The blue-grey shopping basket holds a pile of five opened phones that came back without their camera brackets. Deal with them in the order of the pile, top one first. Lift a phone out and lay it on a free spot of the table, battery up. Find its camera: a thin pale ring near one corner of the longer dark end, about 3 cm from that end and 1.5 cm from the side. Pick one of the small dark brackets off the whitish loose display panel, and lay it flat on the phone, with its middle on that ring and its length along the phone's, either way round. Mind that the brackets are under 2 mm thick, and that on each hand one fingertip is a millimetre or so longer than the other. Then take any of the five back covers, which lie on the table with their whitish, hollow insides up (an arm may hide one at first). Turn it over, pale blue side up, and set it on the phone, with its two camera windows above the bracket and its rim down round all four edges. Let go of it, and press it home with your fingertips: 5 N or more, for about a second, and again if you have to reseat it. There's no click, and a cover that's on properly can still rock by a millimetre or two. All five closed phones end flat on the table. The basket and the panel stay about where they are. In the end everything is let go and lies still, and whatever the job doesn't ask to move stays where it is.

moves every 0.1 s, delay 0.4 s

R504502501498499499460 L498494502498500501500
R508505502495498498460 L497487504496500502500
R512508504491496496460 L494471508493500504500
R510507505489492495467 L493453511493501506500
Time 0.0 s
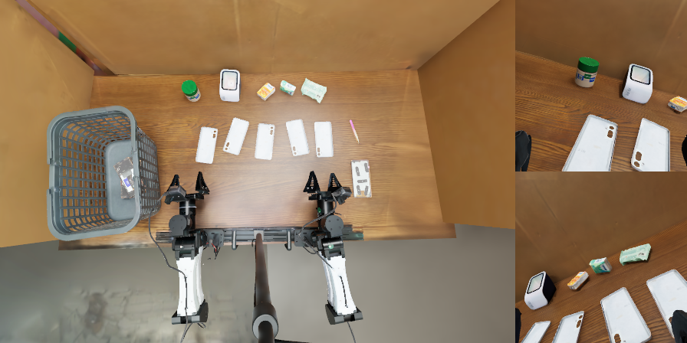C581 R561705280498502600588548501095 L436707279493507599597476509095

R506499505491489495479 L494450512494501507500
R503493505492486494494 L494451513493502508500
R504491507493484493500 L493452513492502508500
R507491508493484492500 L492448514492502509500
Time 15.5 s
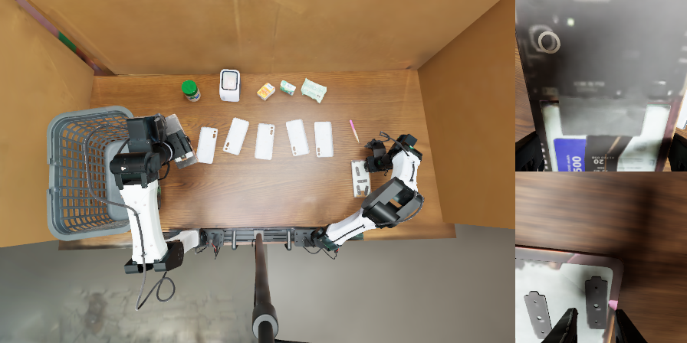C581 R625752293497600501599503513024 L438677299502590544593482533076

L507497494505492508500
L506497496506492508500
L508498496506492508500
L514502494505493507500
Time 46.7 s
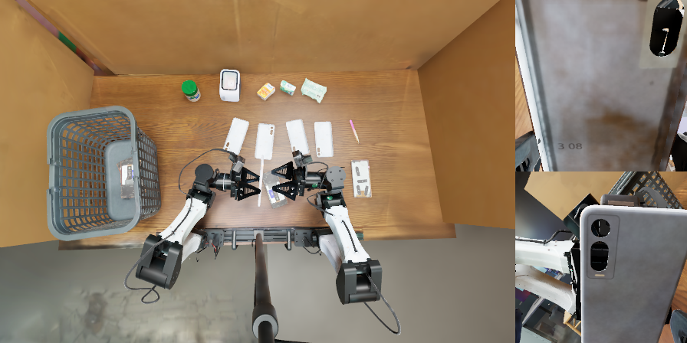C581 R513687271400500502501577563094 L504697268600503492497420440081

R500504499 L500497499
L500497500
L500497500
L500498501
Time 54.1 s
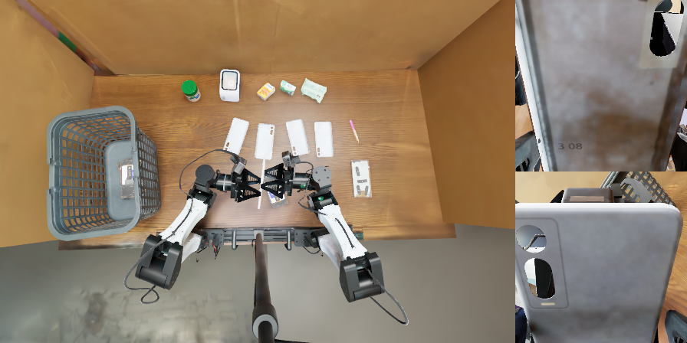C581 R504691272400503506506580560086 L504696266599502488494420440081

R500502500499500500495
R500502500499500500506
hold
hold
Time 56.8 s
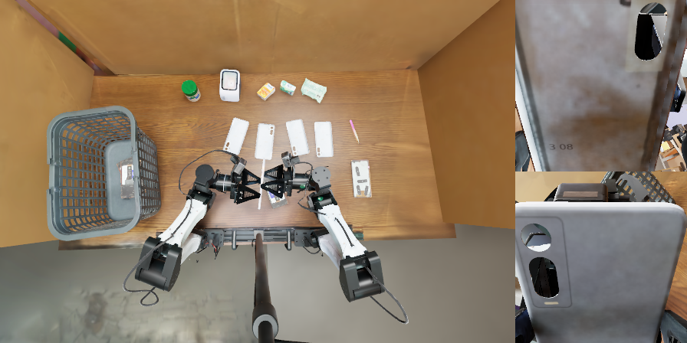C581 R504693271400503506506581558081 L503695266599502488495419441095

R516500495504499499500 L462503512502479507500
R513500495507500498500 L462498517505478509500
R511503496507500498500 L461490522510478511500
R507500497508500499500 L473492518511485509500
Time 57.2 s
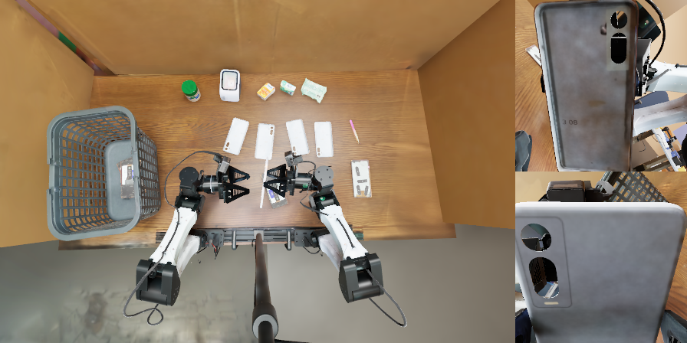C581 R507694273400505509509583555081 L492692269600504505506419441095

R504502498508500498500 L472494518509485511500
R503506497505501496500 L467496519504483513500
R503505499506502496500 L472496518505486512500
R503504502508503495500 L470495519506487514500
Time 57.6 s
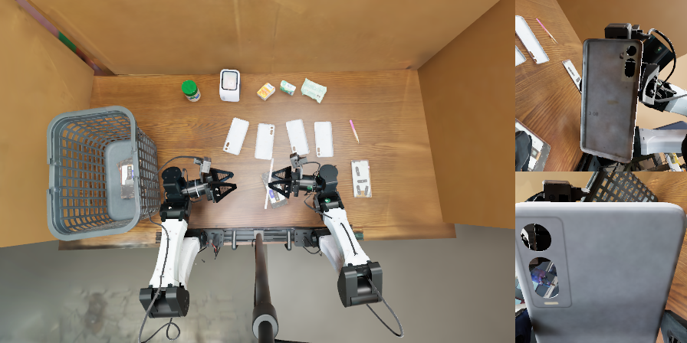C581 R511696272401508511513584553081 L480690273596512526524418448095

R503506502507504494500 L465498519501485515500
R502503503507503495500 L469500518501487514500
R501503504507503494500 L467499518501488516500
R501505504505503492500 L463500519497487517500
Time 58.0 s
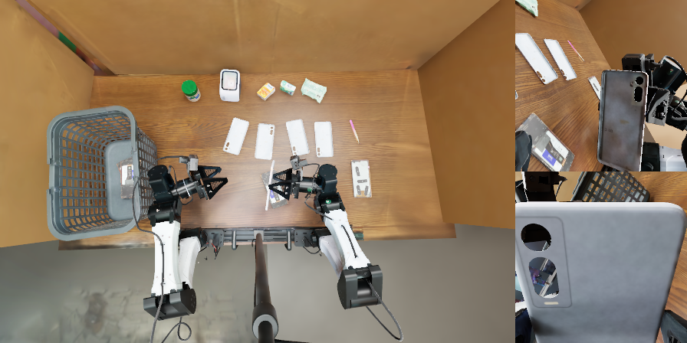C581 R512700271402513512517584551081 L471687277589520540539421452095

R501501505506502494500 L468502517498490515500
R500498506509502493500 L466502517497490517500
R500498506508501491500 L462502516494489519500
R500497505507501493500 L467502515496491517500
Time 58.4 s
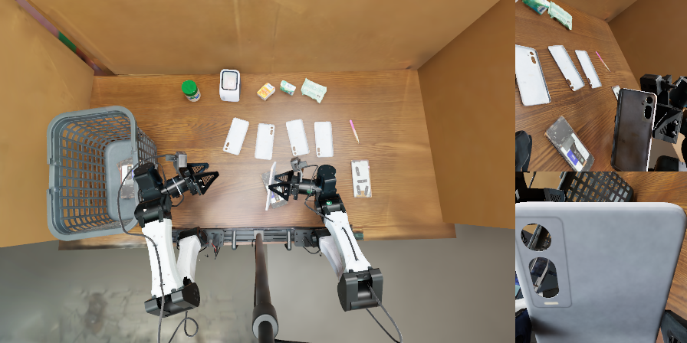C581 R513705270403520516526584548081 L462683281580531551554426460095

R500497507508501492500 L465503515495492519500
R500500506506501490500 L461504515491491520500
R499497506507500492500 L467505513493493517500
R499497508507500491500 L465505513493493519500
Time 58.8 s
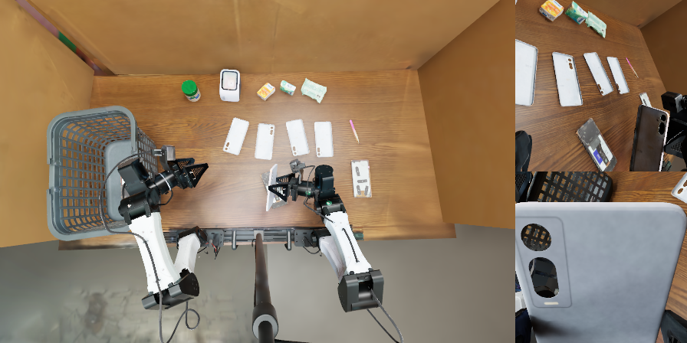C581 R514710270406530518535583544081 L453680286569544558568434469095

R500501507505500489500 L461504512491493521500
R500504507504500486500 L454502515491493525500
R500507508503501485500 L452503515490493527500
R501507509503501484500 L450505511489494528500
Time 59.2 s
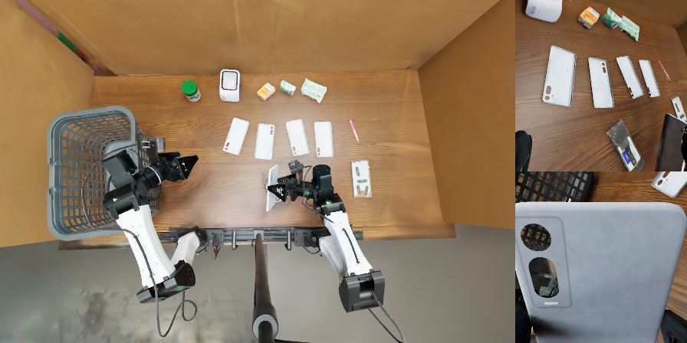C581 R515713270410540519544579542081 L444678290556557560580445477095

R501508510502501483500 L447505508489494528500
R501506511503500484500 L445507504489495527500
R501505511503500484500 L443507500489495526500
R501502510504500488500 L454509497490496521500
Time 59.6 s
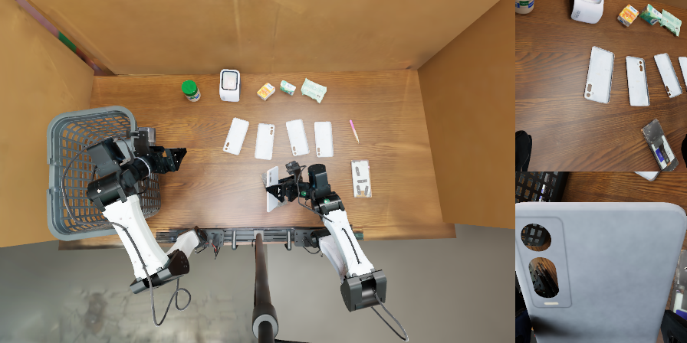C581 R515718269418554518556573538081 L433674295539571559592462485095

R501501510503500489500 L454509493490496519500
R500502509502500489500 L452509490490495518500
R499501509502499490500 L453509489491495516500
R499500509502499490500 L453511486490495515500
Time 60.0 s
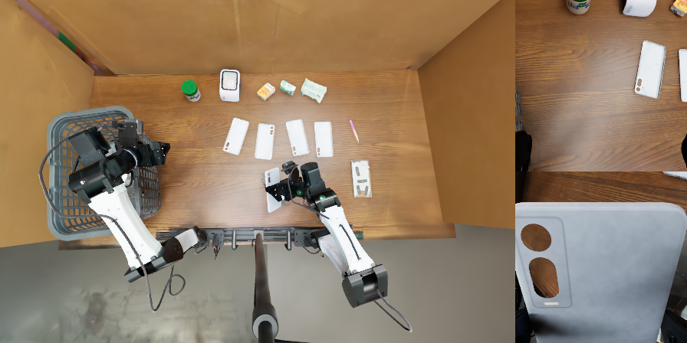C581 R516722269429568516569564535081 L419672298517582555599486492095

R499500509502499490500 L452511483490495513500
R498500509502499490500 L450510482490494513500
R499501509502500490500 L451511480489494511500
R499501509502500490500 L452511479489494510500
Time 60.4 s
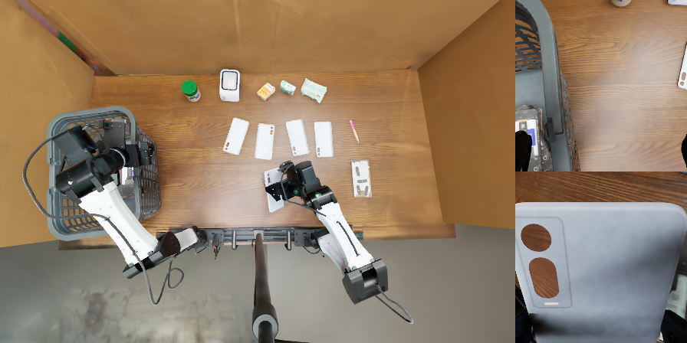C581 R517726269438577514576555534081 L406671296500585552600502497095

R499500509501500489500 L452511478489494510500
R498498509501500493500 L464511483490496507500
R498498510502501492500 L465514483490496506500
R498500508501501491500 L461516482489495505500
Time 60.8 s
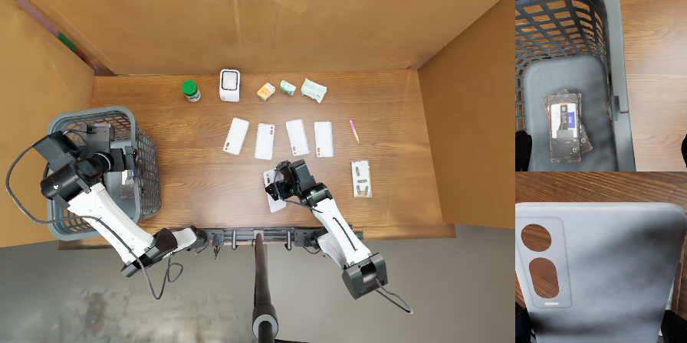C581 R517728268448585511582546534081 L392671291486587548599515503095

R497501508501500491500 L459517481489494505500
R498502509500501489500 L459524481488495504500
R499502509500501487500 L461530481488495503500
R498501509501501490500 L468529485489496502500
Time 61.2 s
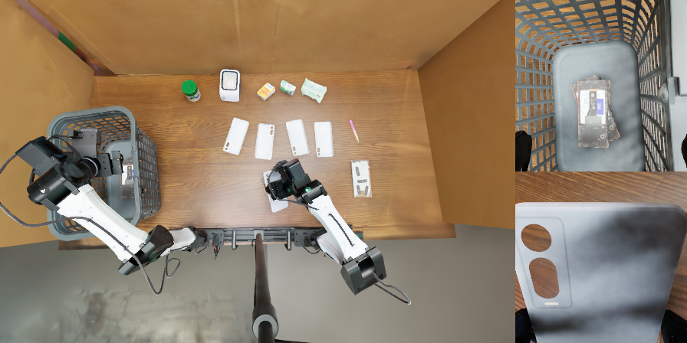C581 R518730268458590509586537534081 L380672287476587543597523508095

R499502510502501490500 L476541485487497498500
R499503509501500489500 L480552486486498494500
R498503509501500490500 L482551487486498493500
R498504509501500491500 L487555488487498492500
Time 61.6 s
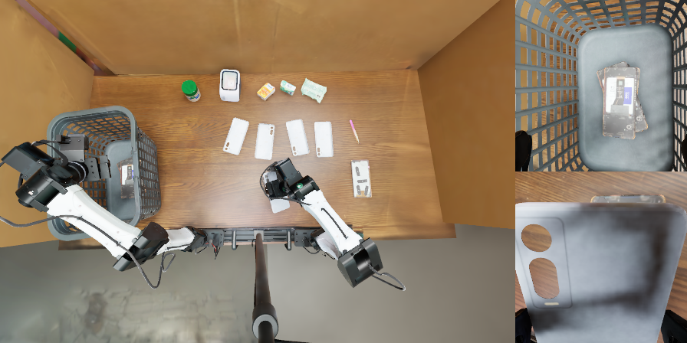C581 R519733268470595505590527534081 L369675282469588536595529512095

R498505509502501491500 L492557490487498491500
R497507508501501490500 L495561489486499489500
R497509508501501492500 L496563490486499489500
R497510509502501495500 L497565489487499488500
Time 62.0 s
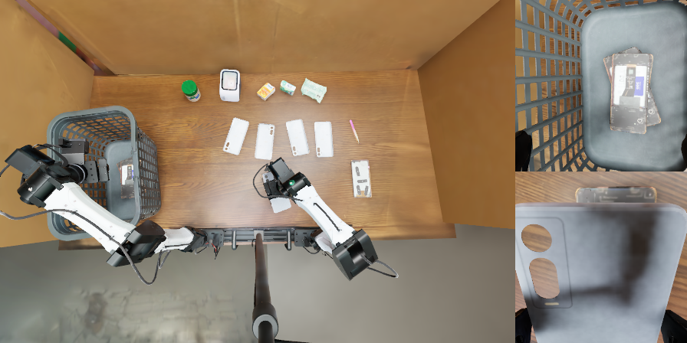C581 R519736268481598503593517534081 L363684281470591529595528511095

R497510509502501496500 L498564488487499488500
R496507508503500498500 L499550489489499491500
R496509506 L500550489489499491500
R496511506 L501553489488499490500
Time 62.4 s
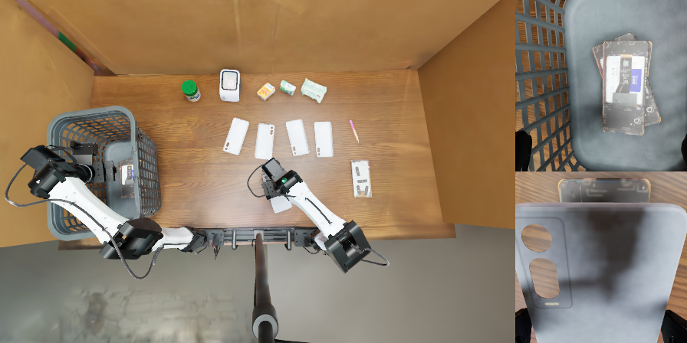C581 R520740268492600501594508534081 L362698280478595522597521509095

R498516503 L502559488487499488500
R501516499 L503553487488499490500
R502515498 L503546487489499491500
R501513499 L502540487490499492500
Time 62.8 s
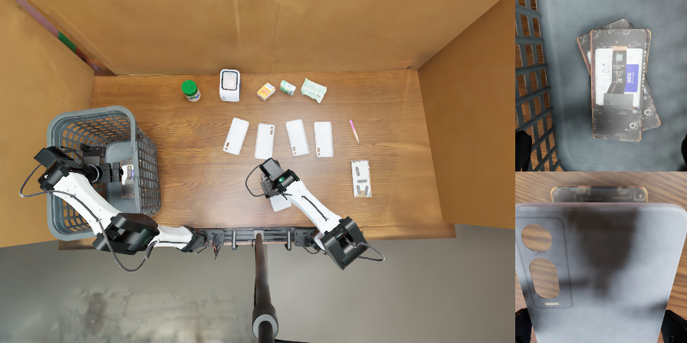C581 R519742270493600503594505534081 L361710280484597516599514508095

R500513499 L502539488490499492500
R501512499 L502537488491500493500
R500511499 L502533487491500494500
R500509499 L503530487492500495500
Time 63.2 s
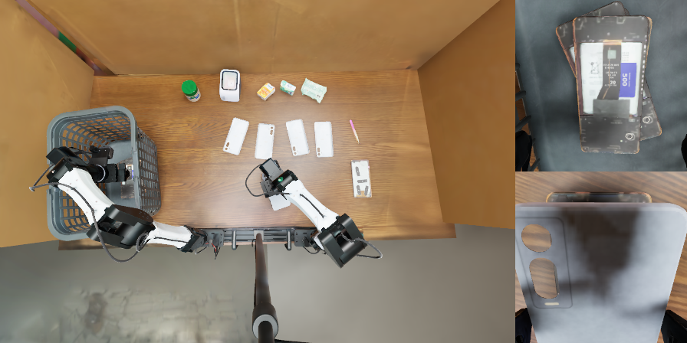C581 R519745270493600504594505534081 L361721280492599510599507508095

R501509499 L504530486492499494500
R501509499 L505529486492499494500
R501509499 L505529486491499494500
R501509499 L505529486492499494500
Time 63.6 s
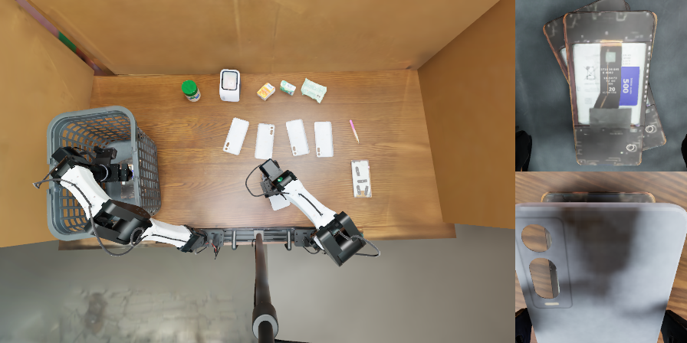C581 R519747270493600504594505534081 L360727280496600507600504507095

R500508499 L504526486492499495500
R500507499 L504523486493499495500
R500506499 L505521486493500495500
R500506500 L505520486493500496500
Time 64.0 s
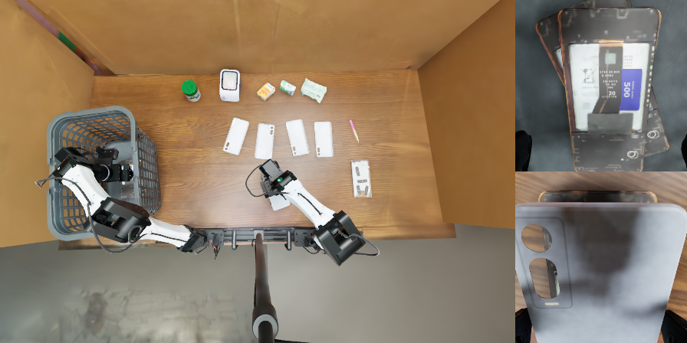C581 R519748270493600504594505534081 L360730280497600506600502507095

R500506500 L505520487493500496500
R501505499 L505520487493500496500
R501503499 L504516489494500496500
L502509492496500498500
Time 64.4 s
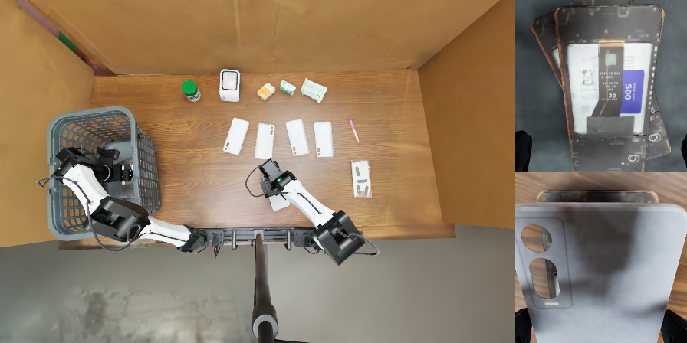C581 R519749270493600504594505534081 L360731280498600505600501507095

L501503495
L501501498
hold
hold
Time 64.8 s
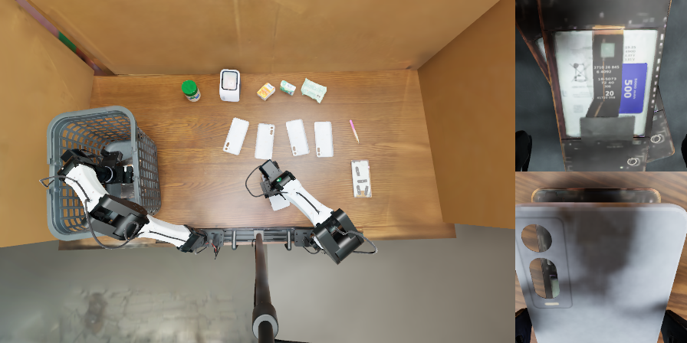C581 R519750270494600503594504534081 L361736278501600500600499507095

hold
R500502501500500500509
R499505501
R500508501499500499500
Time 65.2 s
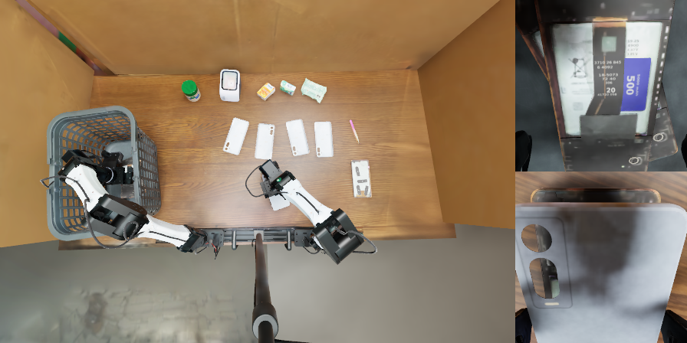C581 R519750270494600503594504534081 L361736277501600499600499507095

R500508501
R499505502
R497501503501500501500
R496499504
R496499504
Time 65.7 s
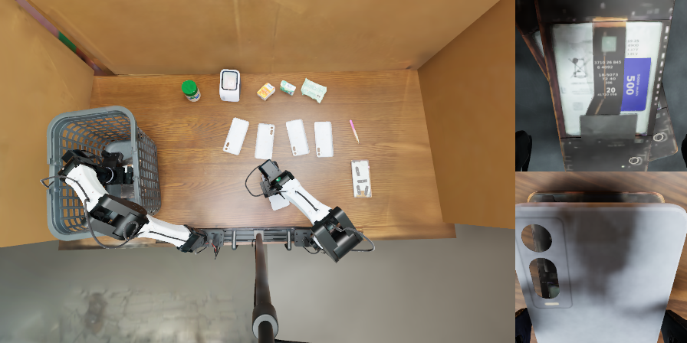C581 R519752270495600503594504534081 L361736277501600499600499507095

R496499504502500502500
R495498505502500502500
R496499503
R497499502
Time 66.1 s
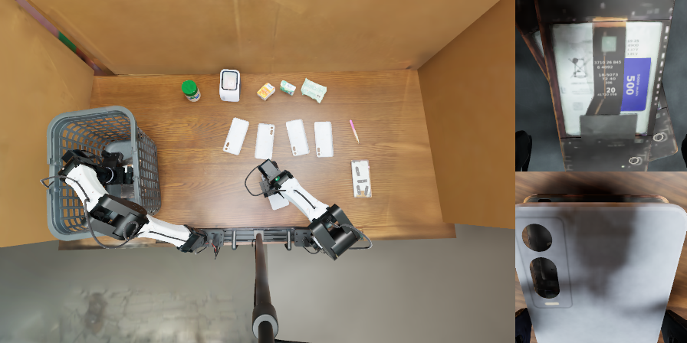C581 R519753271495600503594504534081 L361736277501600499600499507095

R497501503
R497502503
R497502503
R498502503
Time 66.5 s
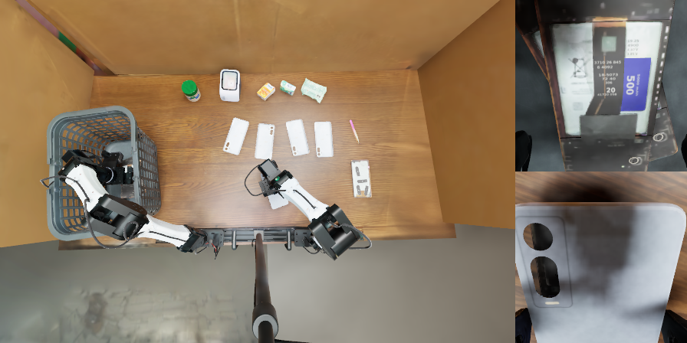C581 R518753272494600504594505534082 L361736277501600499600499507095

R497502504
R497503504
R498501504
R498500503
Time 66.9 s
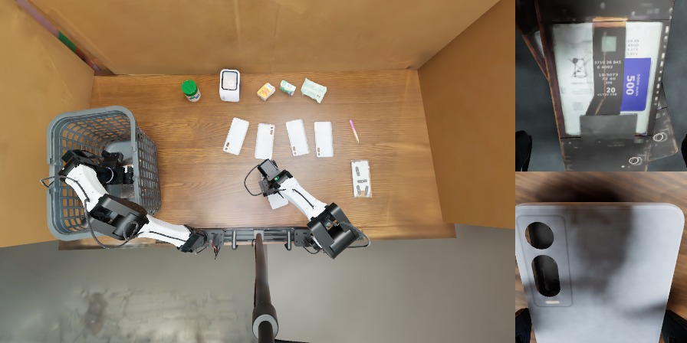C581 R517754272494600504594505534082 L361736277501600499600499507095

R498499503
R498499503
R498499503
R498499503
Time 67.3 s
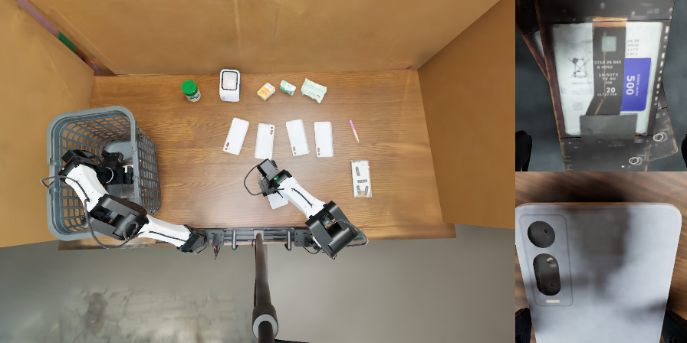C581 R517755272494600504594504534082 L361736277501600499600499507095

R498499502
R499499502
R499499502
R499499501
R499499501
hold
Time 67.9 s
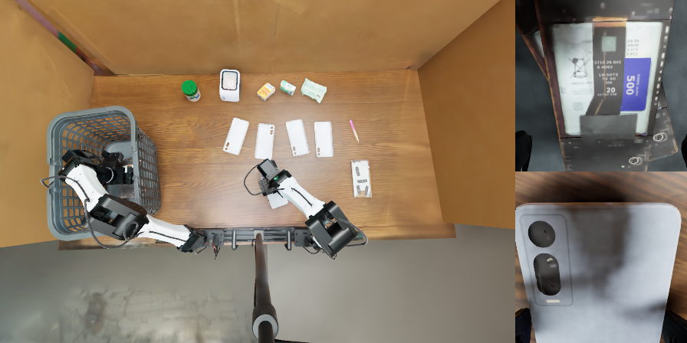C581 R517755272494600504594505534082 L361736277501600499600499507095

R499499501
R498499501
R498499501
hold
R499499501
R499499501500500500514
R499499501500500500508
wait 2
R499498501
hold
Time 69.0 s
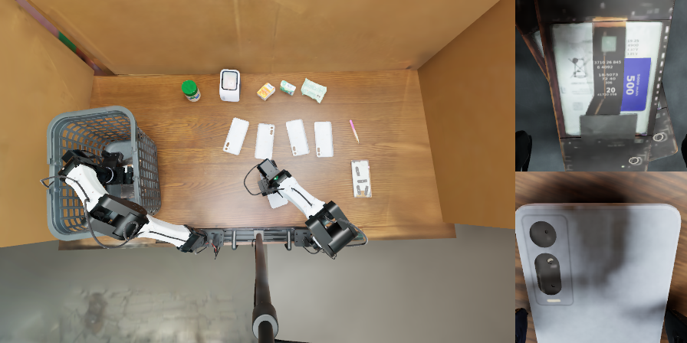C581 R517755272493600504594505534089 L361736277501600499600499507095

hold
R499494501502500501500
R497489503503500503500
R498489503503500503500
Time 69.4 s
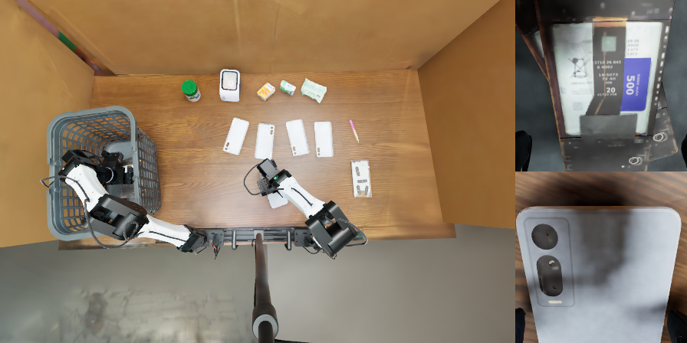C581 R517755273493600505594505534090 L361736277501600499600499507095

R498489503503500503500
R498490502503500502500
R498492501503500502500
R498492501502500502500
R499494501
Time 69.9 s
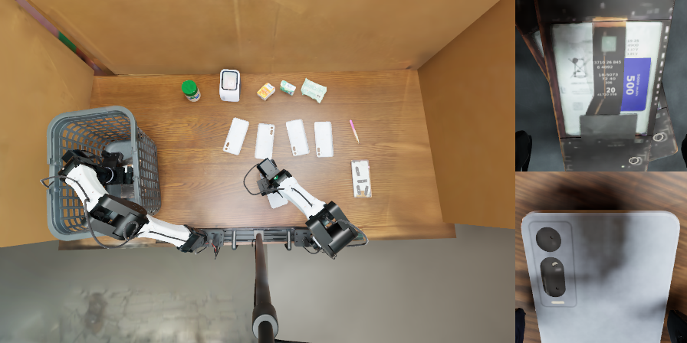C581 R516754273493600505594505534090 L361736277501600499600499507095

R500498500
hold
hold
R501501500502500497460
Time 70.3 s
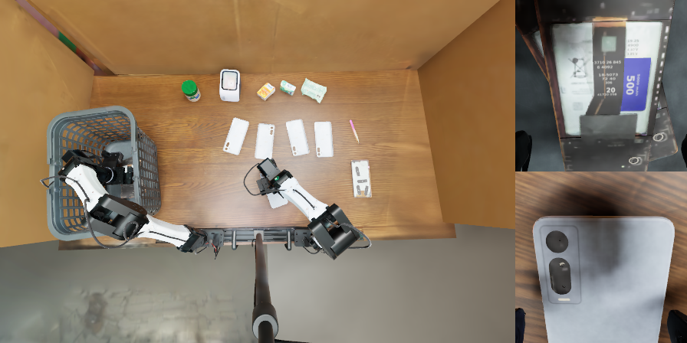C581 R516752274491599508594506534090 L361736277501600499600499507095

R502502501504500494460
R502502501504500495481
R502502501503501496500
R504505500501501496500
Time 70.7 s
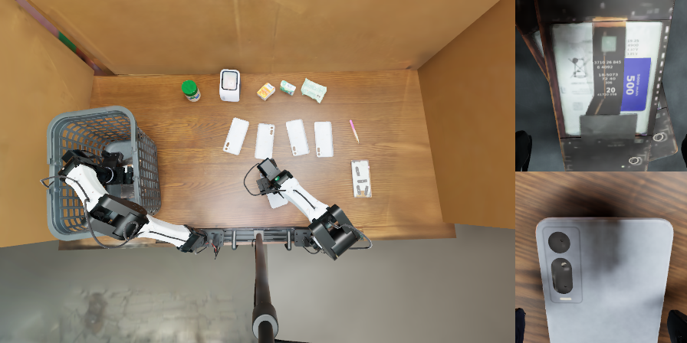C581 R516752274491599508594506534080 L361736277501600499600499507095

R504508499499501496500
R504510498499500496500
R505512497498500495500
R506515496497500495500
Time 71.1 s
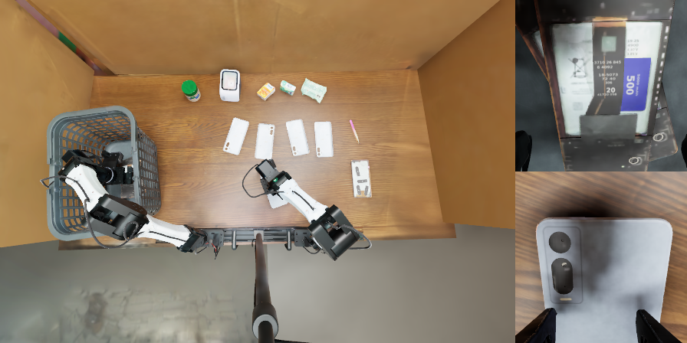C581 R516752274493599510594503535050 L361736277501600499600499507095

R506516495496500494500
R505514496497500495500
R505512497498500496500
R504512497498500496500
R505512496498500496500
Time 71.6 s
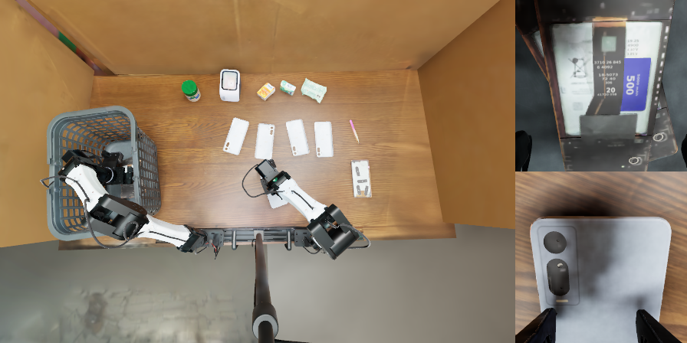C581 R516753274495599510594502534050 L361736277501600499600499507095

R505512497498500496500
R505512496498500496500
R505511496498500496500
R505511497498500496500
R505511497498500496500
R505511497498500496500
R505511496498500496500
R505511496498500496500
R505511496497500496500
R505511496497500496500
R505511496498500496500
R505511496498500497500
R505511496498500497500
R505511496498500497500
R505511496498500497500
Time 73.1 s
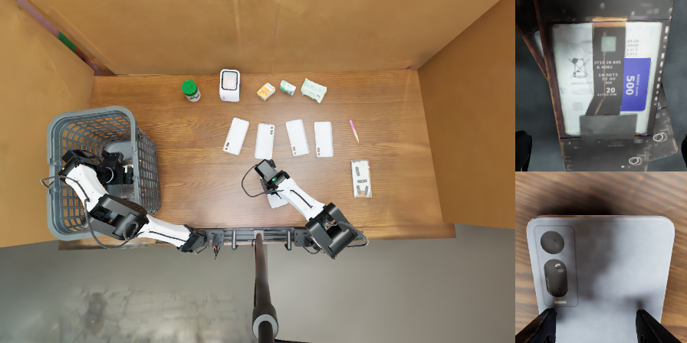C581 R516754274496600509594501535050 L361736277501600499600499507095

R505511496498500497500
R505511496498500497500
R505511496498500497500
R505511496498500497500
R502499500501500500500
R498487504505500503500 L500501500500499500500
R495475507508500506500 L501503501
R492464511512500509500 L501506502500498500500
R501470508509501507473 L501508502
R512482503505501504473 L500509503500497500500
R528494498501501500487 L501511503
R542498495499502499500 L501512503
R543497494498501499500 L501513502
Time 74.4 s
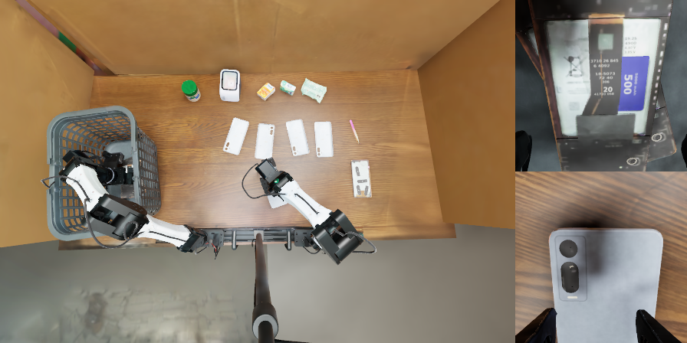C581 R514747276490598516594504535043 L362737277502600499600498508095

R543497492497499499500 L501513501
R542497492497498499500 L500513501
R544498491497498500500 L500513502
R530498491498497501500 L501510502
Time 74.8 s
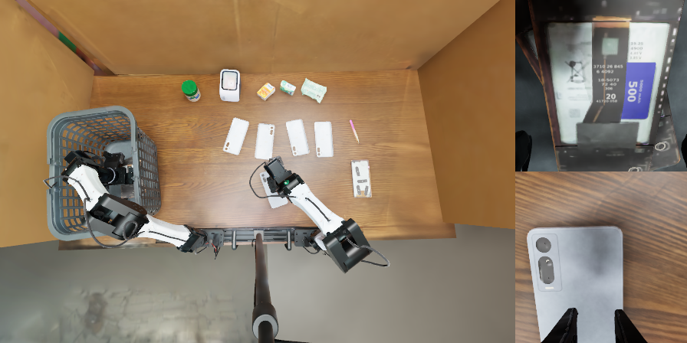C581 R523744277490598519595503531024 L361739277501600499600499509095

R529499491498496501500 L501508501
R533499490497496501500 L500505501
R541499489496498500500 L500504502
R528499490498496500500 L500504502
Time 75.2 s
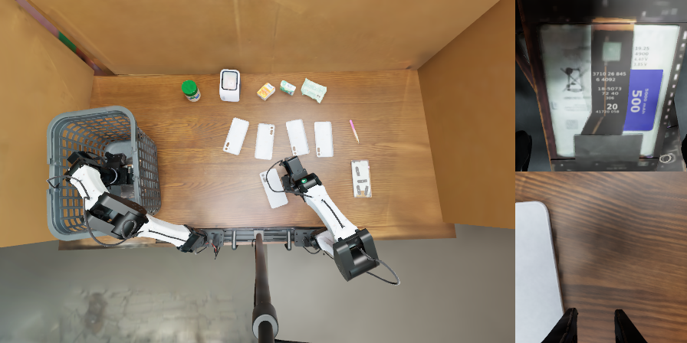C581 R537743277493598517596502527024 L361742277502600499600499510095

R527500491498496501500 L500504502
R532500489497496501500 L500504502
R540499489497498501500 L500503501
R526499490498496501500
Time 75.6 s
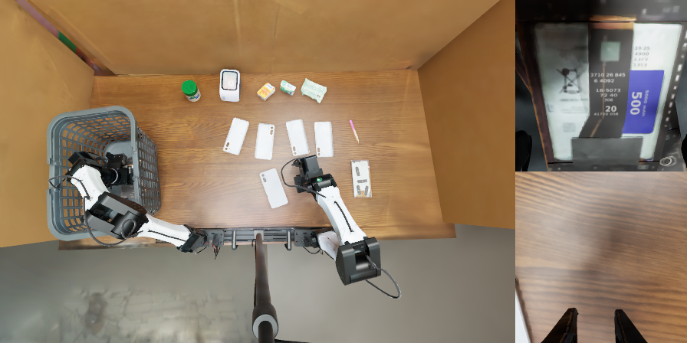C581 R549742276495599515597501525024 L362742277502600499600498510095

R525499491498495501500
R529499491498496501500
R538498492498497501500
R525497495499496501500
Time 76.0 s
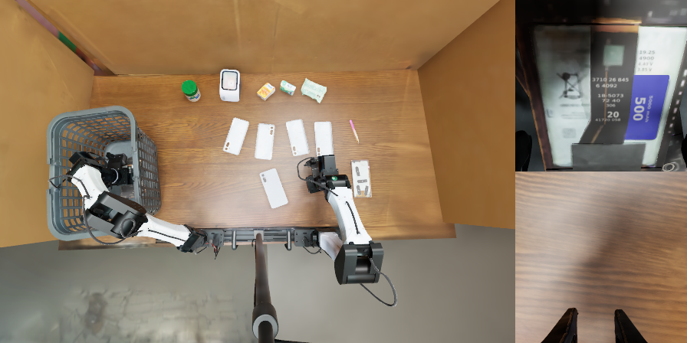C581 R561742274496599512598501522024 L362743277502600498599498511095

R525496498500495501500
R531495501500496501500
R539494501500498501500
R527495501500496501500
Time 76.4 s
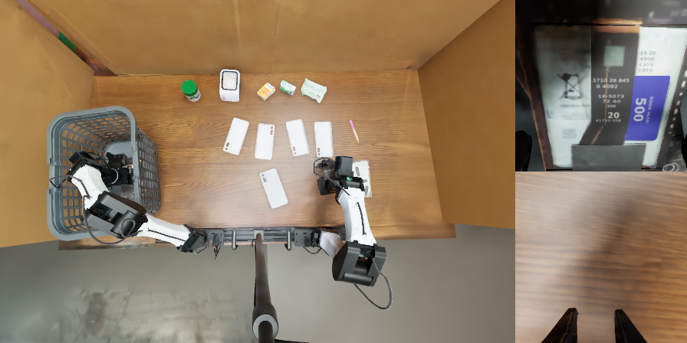C581 R573742271498600509598501520024 L361743277502600498599498511095

R527495501500496501500
R532496500500497501500
R538497500500498500500
R538501500500497500500
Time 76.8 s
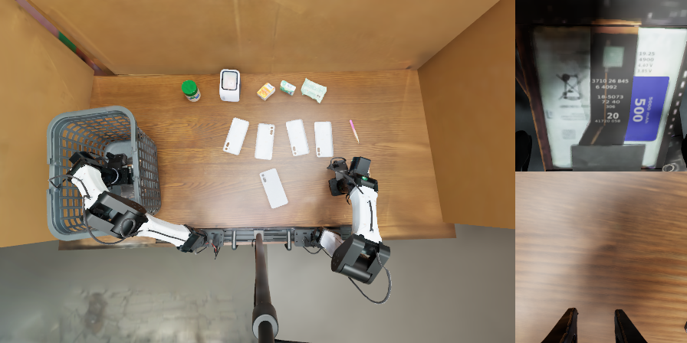C581 R584742270498600507598500519024 L362743277502600498599498511095

R538504500499497500500
R529504499499497500500
R526506500500497499500
R524507502501497498500
